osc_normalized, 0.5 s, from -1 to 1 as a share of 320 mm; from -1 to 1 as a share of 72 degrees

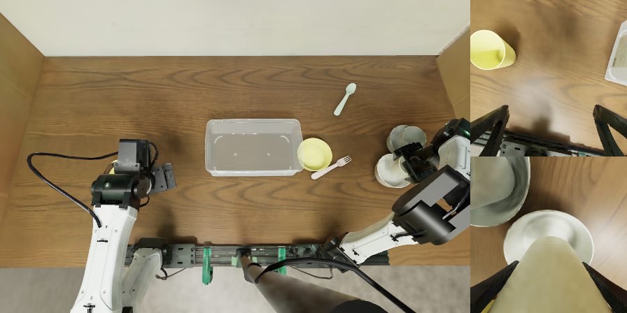R 269 -511 83, 4 -4 -100, -93 -38 -2, 65. L 207 261 181, 31 8 -95, 24 -97 0, 92. Camera 32 31 911, 32 0 -95, 0 -100 0

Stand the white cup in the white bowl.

[0.000, 0.002, -0.090, 0.020, 0.019, -0.047, -0.30, 0.000, 0.000, 0.000, 0.000, 0.000, 0.000, -0.99]
